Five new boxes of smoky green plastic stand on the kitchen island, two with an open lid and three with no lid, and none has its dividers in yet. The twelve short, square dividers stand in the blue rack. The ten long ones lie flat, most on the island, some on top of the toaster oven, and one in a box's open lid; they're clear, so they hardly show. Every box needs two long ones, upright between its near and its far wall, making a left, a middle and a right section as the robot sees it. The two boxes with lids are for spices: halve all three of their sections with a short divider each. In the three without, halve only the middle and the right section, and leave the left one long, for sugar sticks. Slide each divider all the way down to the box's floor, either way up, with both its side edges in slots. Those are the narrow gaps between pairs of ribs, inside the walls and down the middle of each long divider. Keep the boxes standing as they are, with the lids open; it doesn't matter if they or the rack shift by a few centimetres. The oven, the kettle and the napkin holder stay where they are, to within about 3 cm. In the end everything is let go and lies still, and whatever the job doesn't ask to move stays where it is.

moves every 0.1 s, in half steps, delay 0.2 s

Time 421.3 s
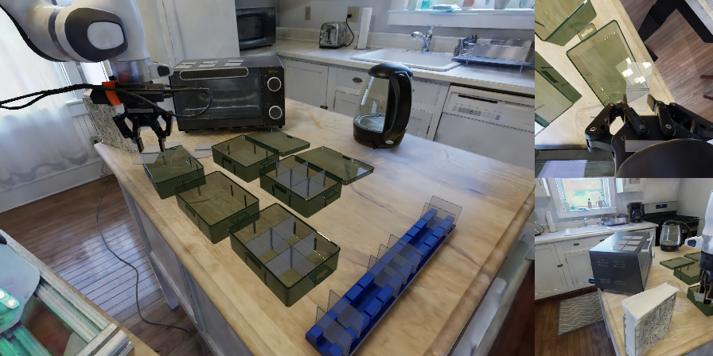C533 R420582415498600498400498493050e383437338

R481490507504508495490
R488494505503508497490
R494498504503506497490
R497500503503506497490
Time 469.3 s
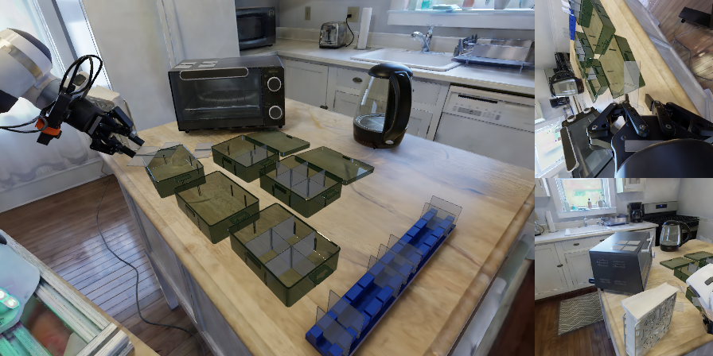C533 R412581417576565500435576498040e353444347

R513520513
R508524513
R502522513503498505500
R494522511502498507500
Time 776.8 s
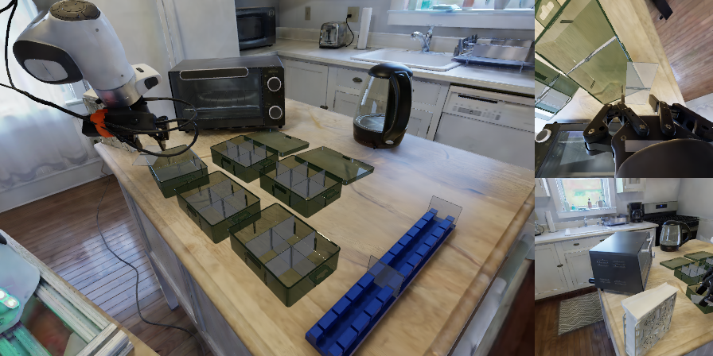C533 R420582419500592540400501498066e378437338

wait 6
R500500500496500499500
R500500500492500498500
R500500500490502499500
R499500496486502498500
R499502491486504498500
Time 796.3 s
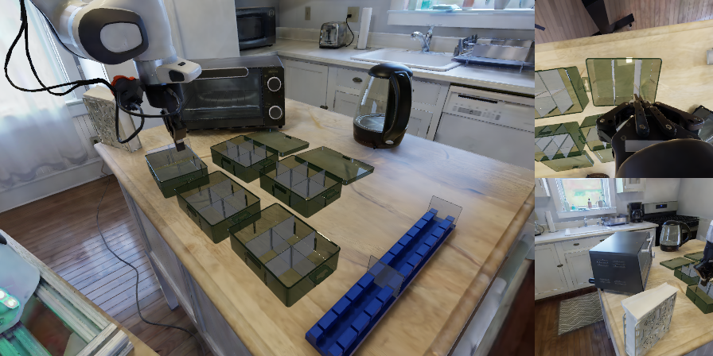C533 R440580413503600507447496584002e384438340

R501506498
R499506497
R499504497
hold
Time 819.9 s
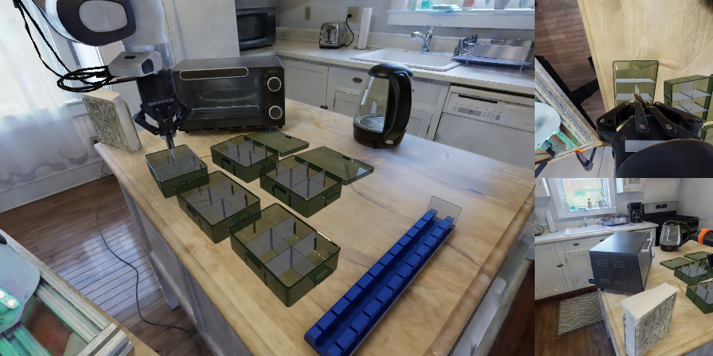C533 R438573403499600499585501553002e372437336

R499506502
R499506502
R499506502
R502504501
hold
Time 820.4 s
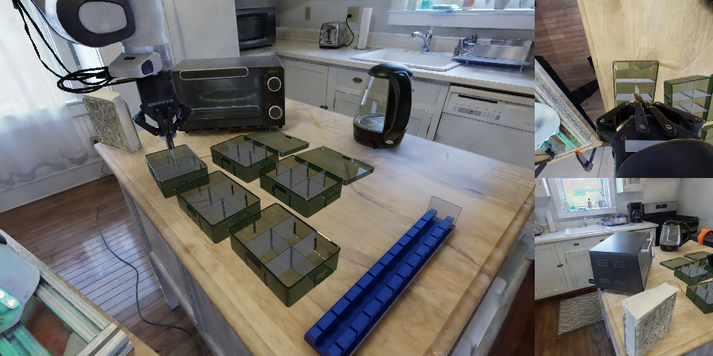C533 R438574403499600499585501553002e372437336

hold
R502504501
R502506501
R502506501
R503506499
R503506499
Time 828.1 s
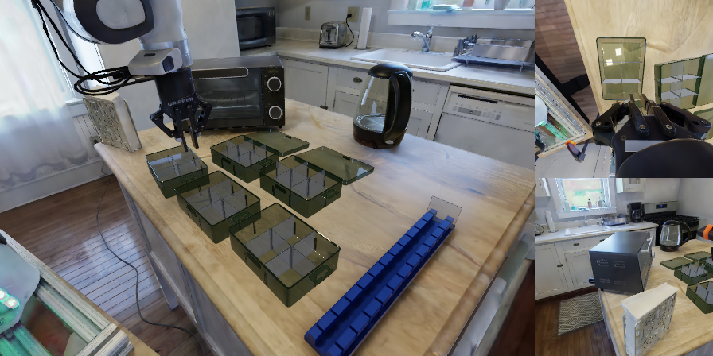C533 R455571396504600498585498553022e378437336

R586502475496492507500
R571502481498494508500
R573504482498494508500
R578504479498492508500
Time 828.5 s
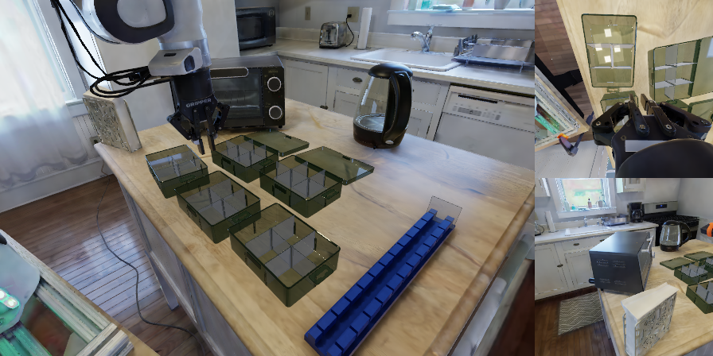C533 R465571392504600497584498554022e385437336

R588504474496492505500
R572504479496492505500
R574504478496494507500
R579504475496494507500
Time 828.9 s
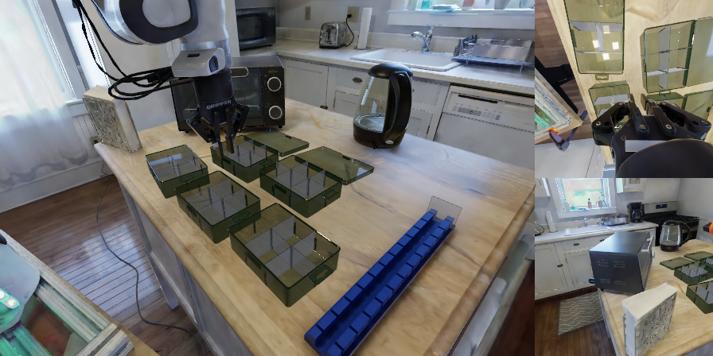C533 R476572388505600497583498555022e393438334

R590504470496492505500
R575504476496492505500
R576508474496494507500
R580508473496494507500
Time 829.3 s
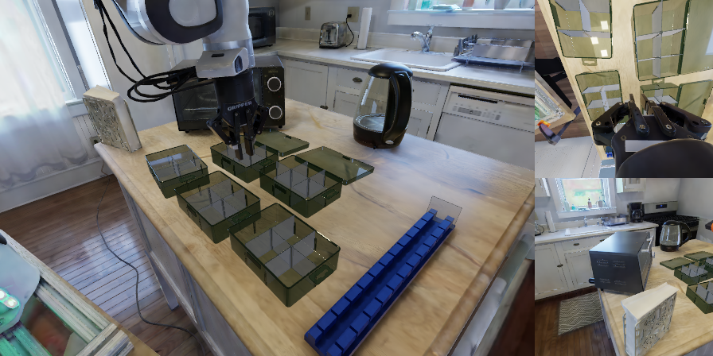C533 R487572384505600496583498556022e401440333

R591506471494492504500
R576506474496492505500
R578508473496494505500
R583508470494494504500
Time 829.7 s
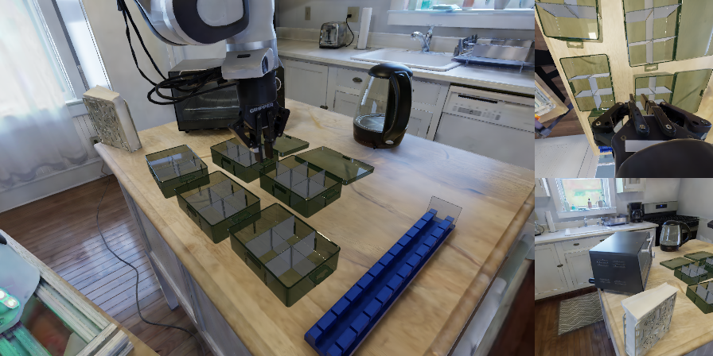C533 R498572380506600495582498557022e408442331

R593508467494492504500
R576508472494492504500
R579510471494494504500e560534503
R584510468494494504500
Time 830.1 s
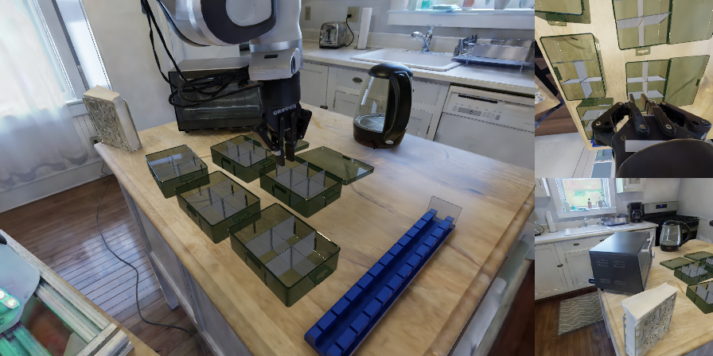C533 R509572376507600495581498558022e415445330

R593510465494492504500
R576508474494492506500
R578510475494492506500
R584512473492492504500
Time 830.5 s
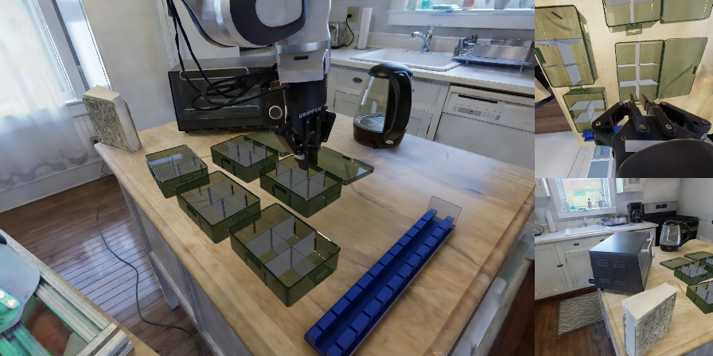C533 R520572371507600495581497559022e421449329

R595512467492492504500
R576512472492494504500
R581514471492494504500
R583512470492492504500
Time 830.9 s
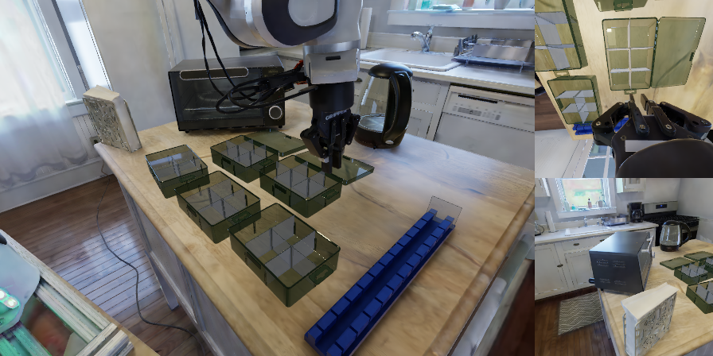C533 R531572367508600494580497560022e428453328

R595512467492492504500
R578512473492494504500
R581514471492494504500
R586514469492492504500
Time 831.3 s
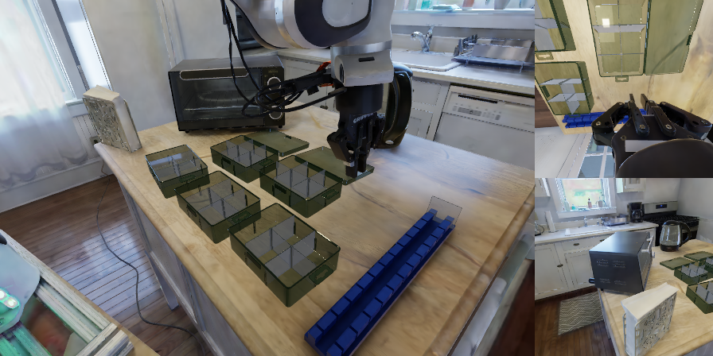C533 R542572363508599493579497561022e434459327

R595512465492492504500
R579512471492494504500e553564519
R583514472492494504500e554572522
R584516473492492504500
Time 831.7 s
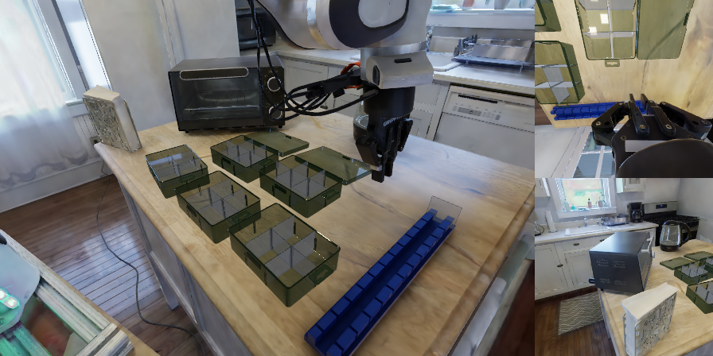C533 R553572358509599493579497562022e440465326

R585514477492492504500
R576514480494494504500
R569516482494494504500
R559516485494494504500
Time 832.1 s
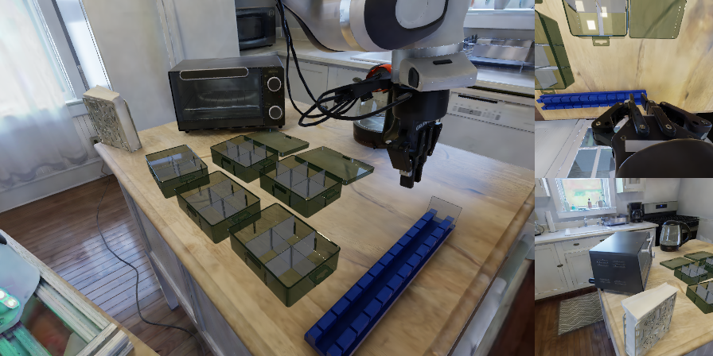C533 R564573354510599491578498563022e446473327

R552516489494494504500
R543514491494494504500
R536512493494494504500
R532512493494494504500
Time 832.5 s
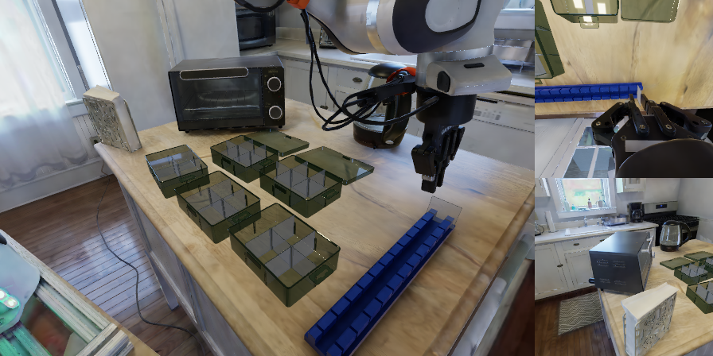C533 R571574351510599491577498563022e451481328

R527510494492496504500
R525510495493496502500
R523510495493494502500
R518510495494494504500
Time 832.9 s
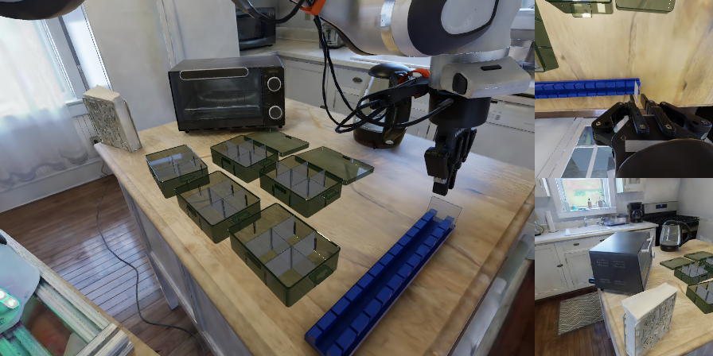C533 R575574350510599491578498563022e453486328

R512510495494494504500
R507510498494496504500
R502510501494496504500
R499508502494496504500
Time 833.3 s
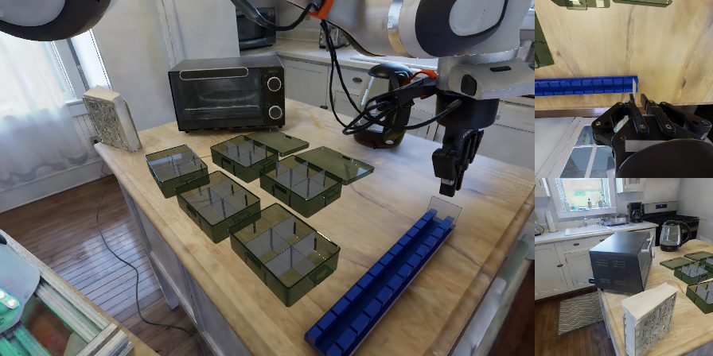C533 R577574349511599491577497563022e454489329

R499506502492494504500
R502504501495496503500
hold
hold
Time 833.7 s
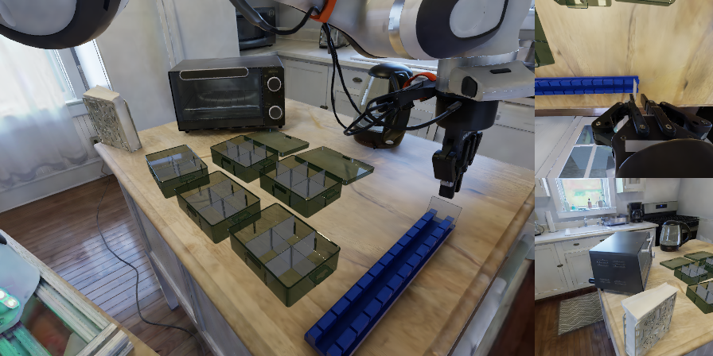C533 R576575350509599489576500565022e454491330

R503498497
hold
hold
hold
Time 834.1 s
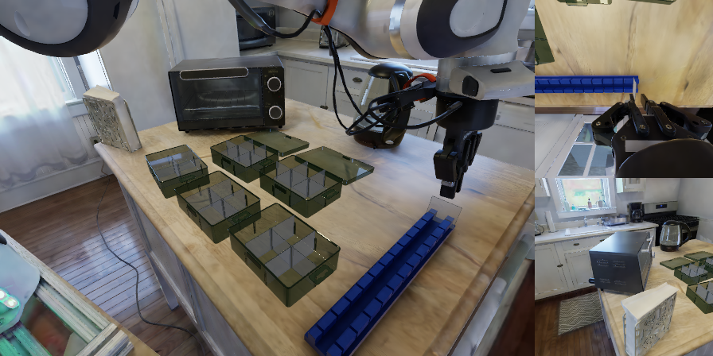C533 R577575349509599488576501565022e455492331

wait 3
R503512505498500499500
R508522509497498497500
R508532507
R511536506
R514534502497500495500
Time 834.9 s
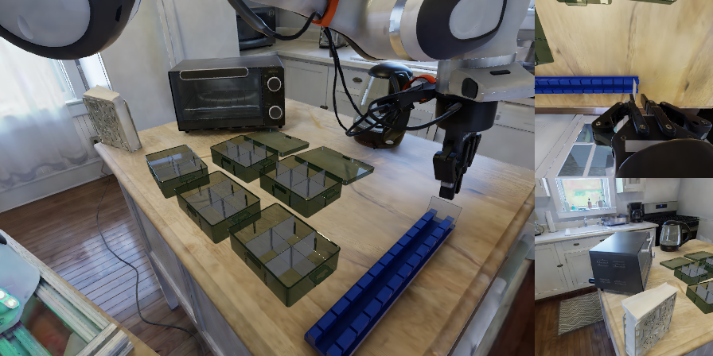C533 R576577350508599488576501565022e455493331

R515524499498500493500
R517518499496500492500
R515516499496500492500
R515516499496500494500
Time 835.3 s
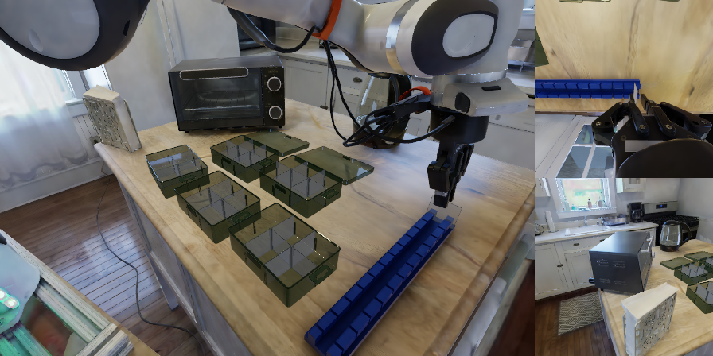C533 R576582351508599488575502566022e456495332

R513518498497500495500
R515520499498502493500
R515514499498500493492
R515508499498500493492
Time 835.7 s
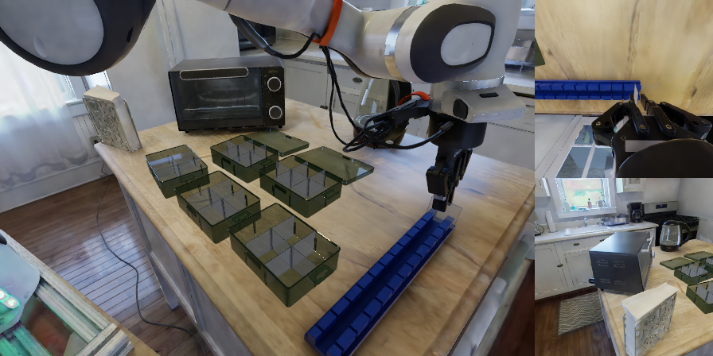C533 R576584351508599488575502566022e456496332

R513502498496502492495
R513500498496502494500
R513500498496502494500
R511500497497502495500
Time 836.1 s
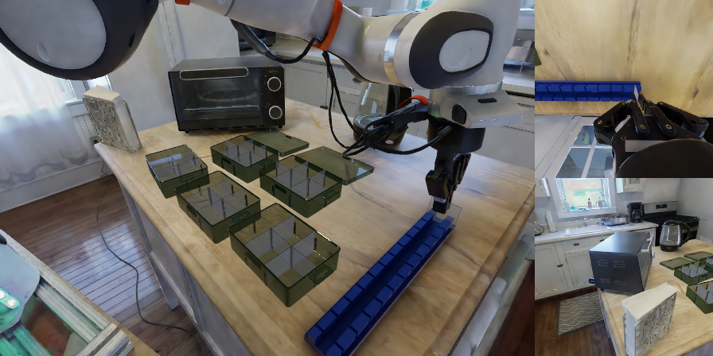C533 R577585351508599489575501566013e456497332

R509502499
R505502497
hold
hold
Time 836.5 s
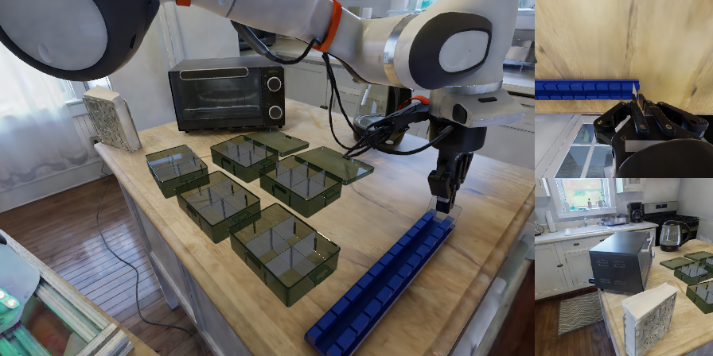C533 R578585351510599487575500566013e456497332

R500500500500500500486
R499498502500500500486
R499500502500500500490
R497500501
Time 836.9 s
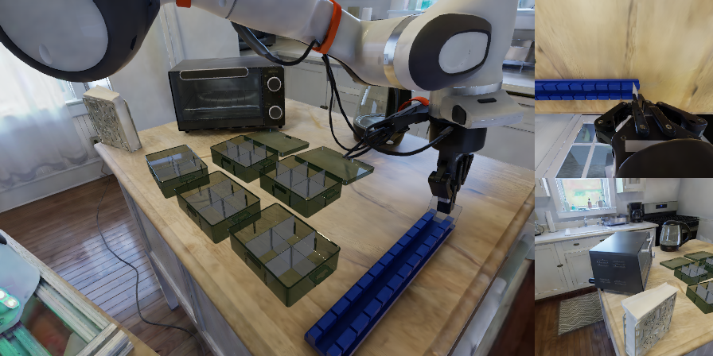C533 R578585350511599487576500565002e456497332

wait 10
R498488499
R498476499
R498442499
R497410501
R496382501
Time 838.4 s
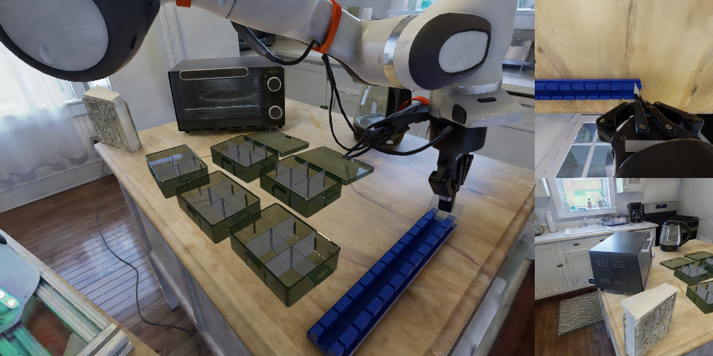C533 R579584350511599487576500565002e456496332

R491366501
R467378510
R446398518503498505498
R418438526502498507498
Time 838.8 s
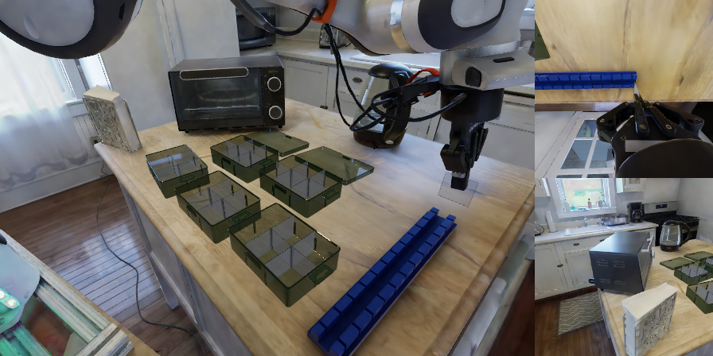C533 R580568350513598486577499564002e454490332

R392470528501500509498
R381490529504502508498
R374500527504502506498
R370502525504504506498
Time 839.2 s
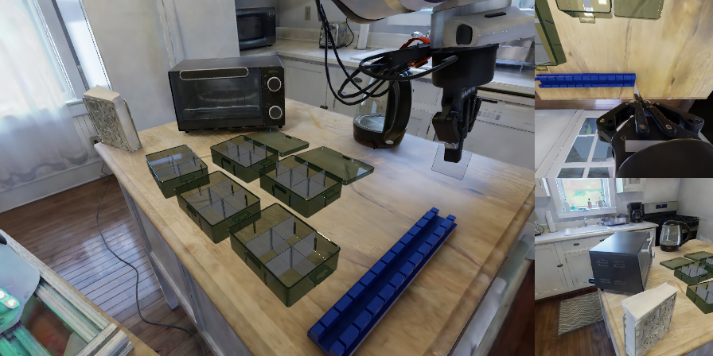C533 R572561354513598486576500565002e448478332

R366500524503504505498
R394494516
R396494517
R395494519504504501498
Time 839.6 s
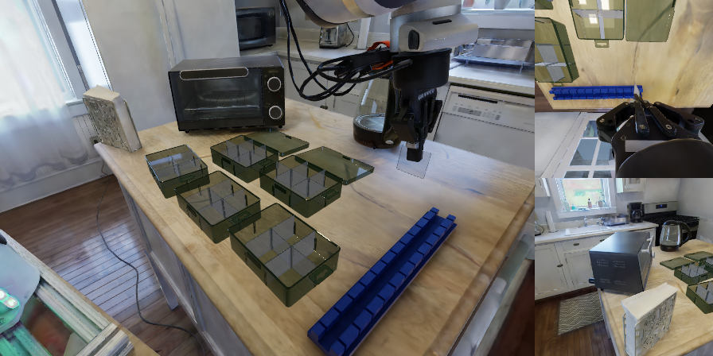C533 R558562359511598485577501564002e441467331

R388498523504504501498
R408496519
R404494517
R401492521504504501498
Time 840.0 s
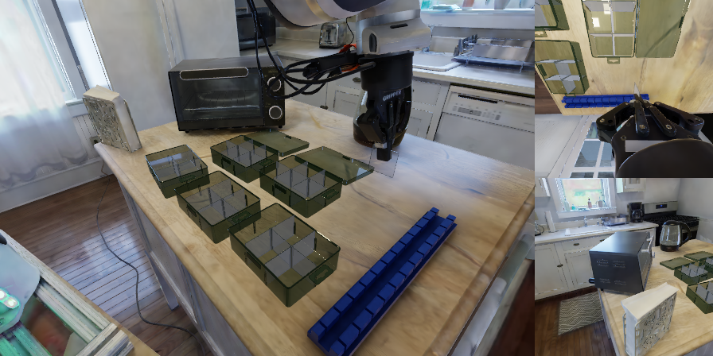C533 R546564362511598485578501563002e433459331

R393494525506504500498e422442506
R414492520
R410492519
R406492518502504501498
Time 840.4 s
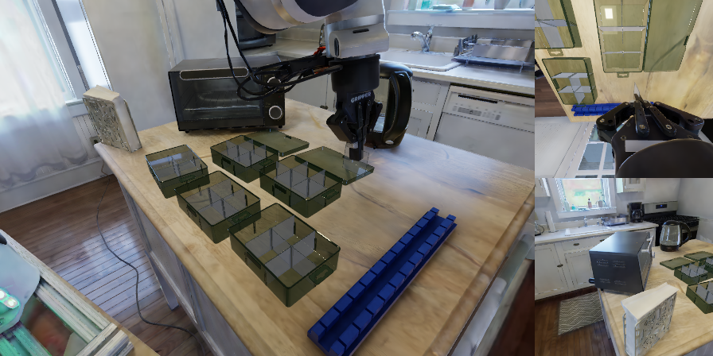C533 R535565366511598486578500562002e426453331

R396494521
R419492516
R417492517
R412492520503504499498
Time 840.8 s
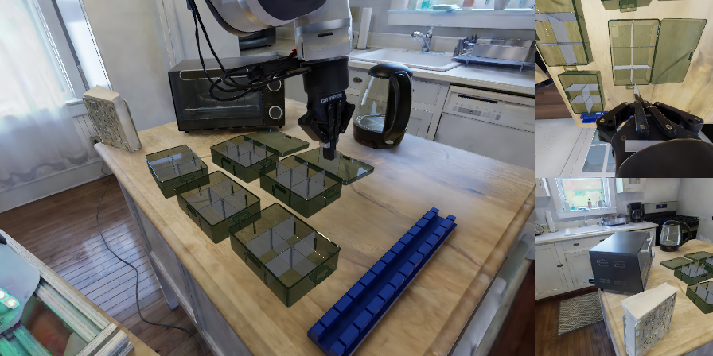C533 R524566369510598486579501562002e419448332

R400496524503506499498
R417494522
R415492523
R412492524
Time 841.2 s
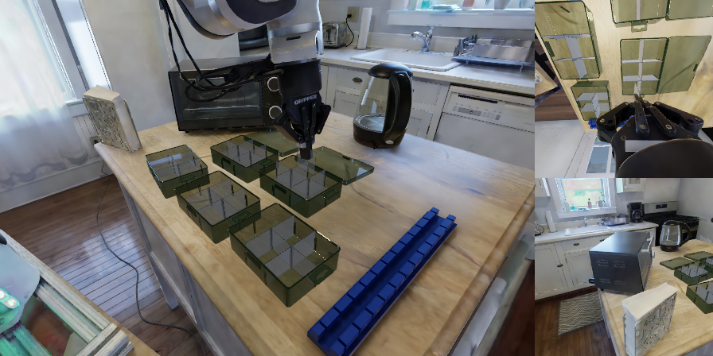C533 R513567372510598485580500560002e413445333

R403494528
R422492521
R418492520503504499498
R414492520504504499498
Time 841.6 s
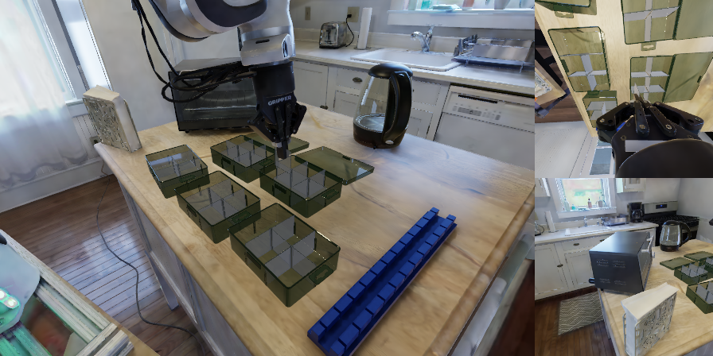C533 R501568375510598486580500560002e406442333

R403494526504506499498
R424492522
R420492520
R417492522
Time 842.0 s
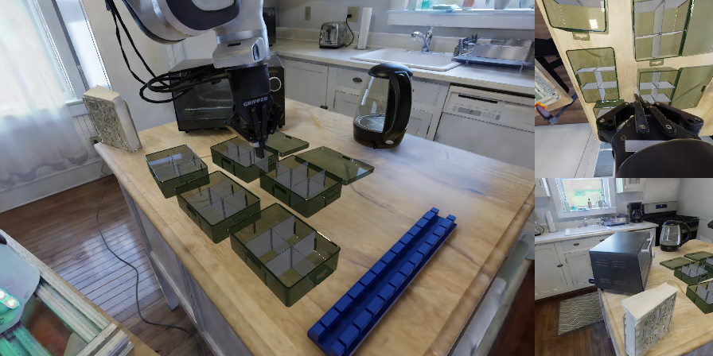C533 R490569379510599486581500559002e399440334

R405494526
R426492520503504499498
R422492521
R419494522
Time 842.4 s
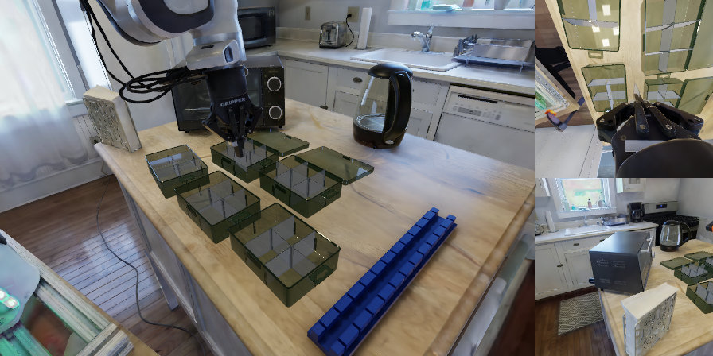C533 R479569382510599486581500558002e393438334

R408496525503504497498
R426494520
R424494520
R422494519
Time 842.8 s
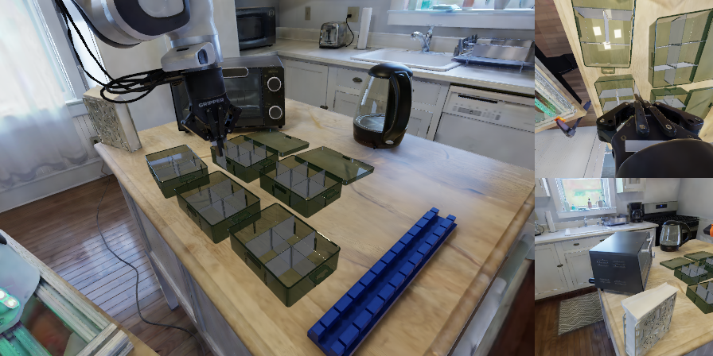C533 R468570386510599486582500557002e386437334

R420496520501504498498
R431496520
R440496516
R450498513
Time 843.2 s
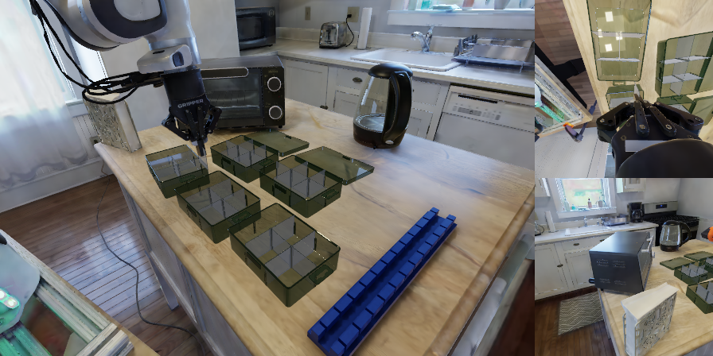C533 R458571389510598486583499556002e380437333

R456498511
R463498511503504499498
R469498511
R471496512
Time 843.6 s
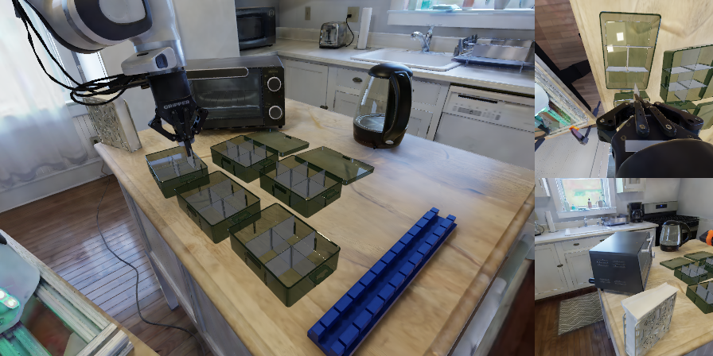C533 R451572390511598485583499556002e377436333

R474496510
R474496510
R475496511
R480494510
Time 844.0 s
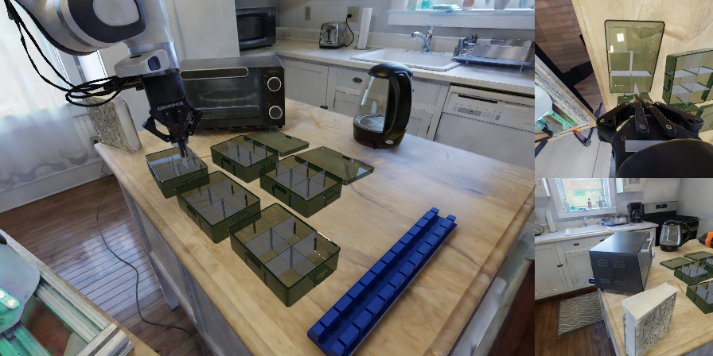C533 R448573391511598486584499555002e376436333

R485494508
R489492507
R492492506
R492492506
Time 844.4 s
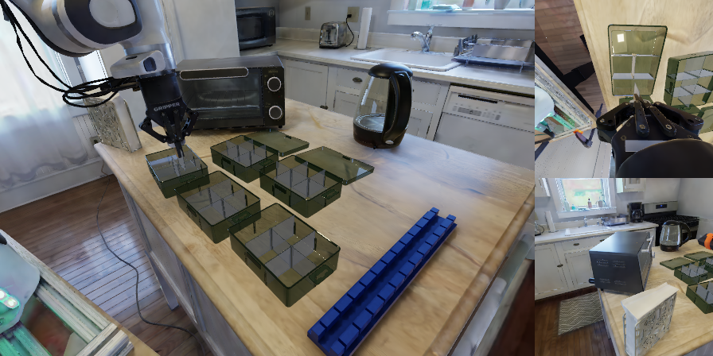C533 R447573392511598485584499555002e375436333

R492492506
R494492504
R495494503
R498496499
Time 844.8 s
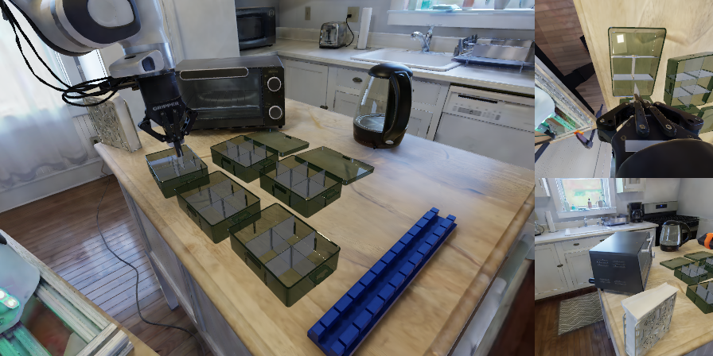C533 R446573392511598486584498554002e374436332

hold
hold
hold
hold
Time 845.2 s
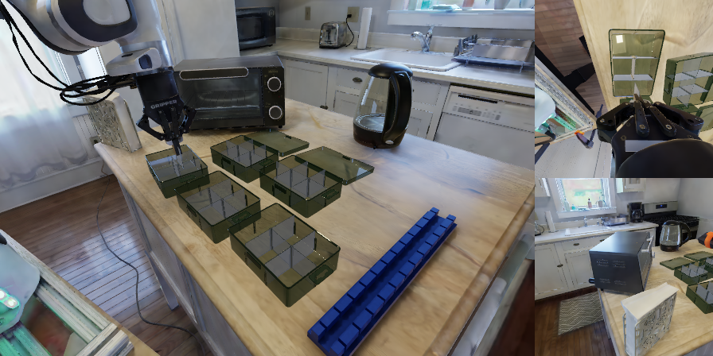C533 R446572392511598487584498554002e373436332

hold
R501504498
R501508498499496502498
R501508498
R503508499
R502506501
R504506501
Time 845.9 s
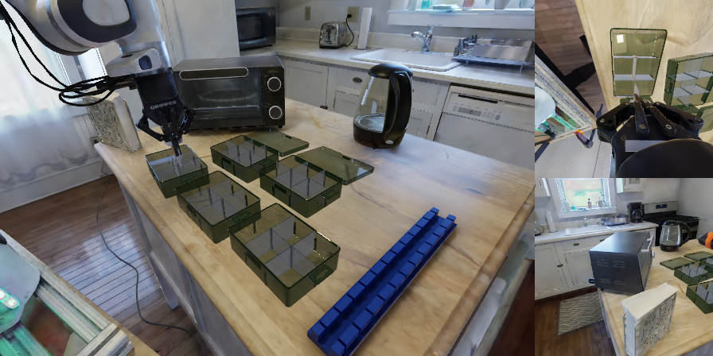C533 R445573392511598486584498555002e372436332

R504504501
R504504501
R504504501
R504504501
R504504501
R504504501
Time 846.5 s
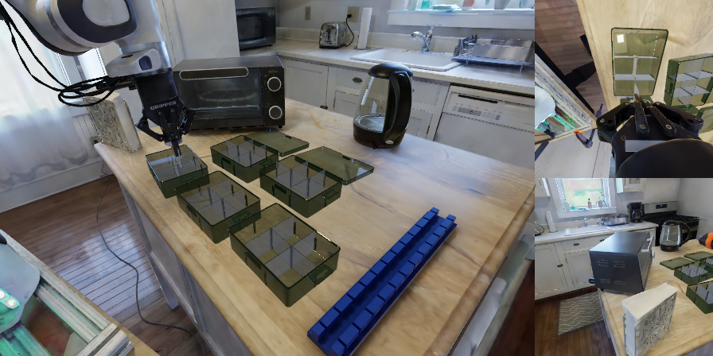C533 R445573392511598486583498555002e373436332

R504502501
hold
hold
hold
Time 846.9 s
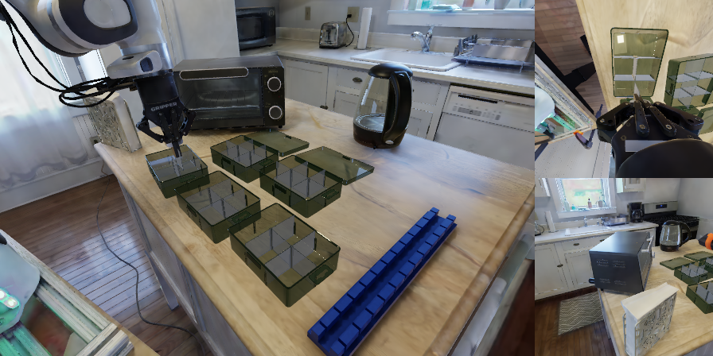C533 R445573392511599487583499555002e373436332

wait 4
R502500501
R502504501
R501504498
R501504498
hold
hold
hold
R502504501
R502506501
R500506500
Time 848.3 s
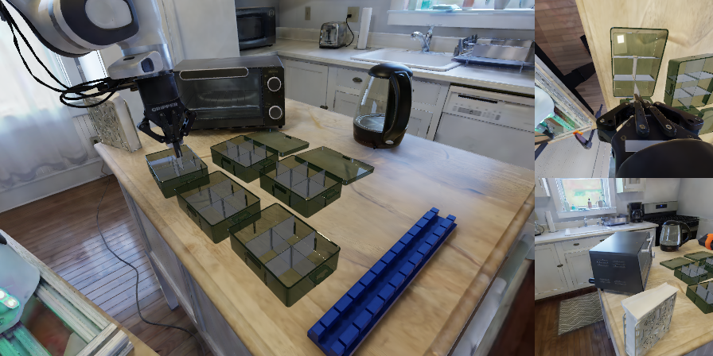C533 R446574392511599487583499556002e374436333

hold
hold
hold
hold
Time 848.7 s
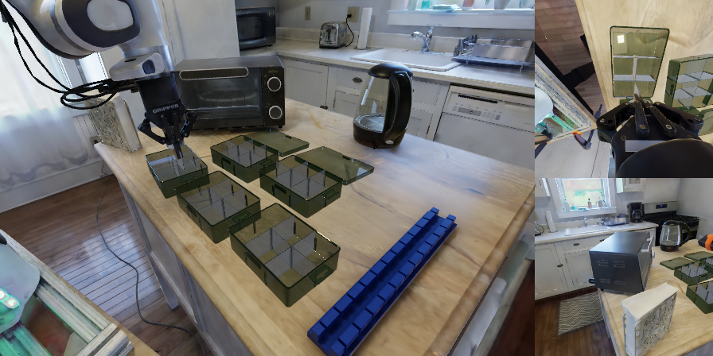C533 R446574392511599487583499556002e375436333

R500502500
R500504500
R498506499
R498506499
R497508501
R498508499
